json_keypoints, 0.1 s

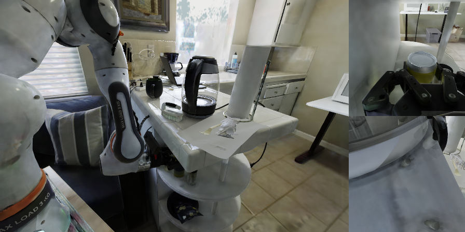R 496 -100 121, 86 -47 -22, -48 -88 0, 57. Camera 26 -379 579, 75 51 -42, 57 -82 2
{"arm": {"points": [393.3, -44.0, 147.1, 514.7, -66.0, 121.4, 477.9, -133.8, 121.3]}}

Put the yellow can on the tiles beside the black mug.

{"arm": {"points": [387.8, -41.7, 153.9, 499.7, -81.1, 128.2, 482.2, -113.6, 128.1]}}
